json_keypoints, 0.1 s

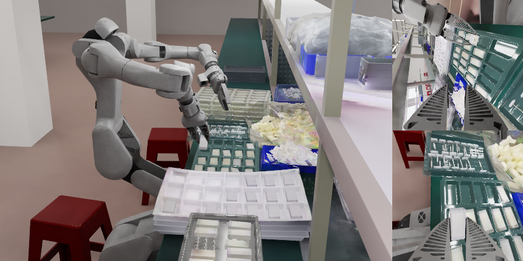R 369 107 79, 25 43 -87, 97 -12 21, 34. L 467 260 197, 33 -81 -49, -18 45 -87, 38. Camera 523 -1769 808, -9 93 -34, 100 10 0
{"right": {"points": [339.7, 55.2, 183.3, 343.1, 109.9, 73.2, 395.4, 103.4, 84.8]}, "left": {"points": [427.0, 357.2, 255.4, 461.3, 273.7, 171.1, 472.0, 247.1, 222.0]}}

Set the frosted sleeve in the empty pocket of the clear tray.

{"right": {"points": [339.7, 55.3, 183.2, 348.0, 109.4, 74.2, 390.6, 103.9, 83.6]}, "left": {"points": [426.4, 356.4, 257.5, 460.5, 273.1, 172.7, 471.4, 245.9, 225.0]}}
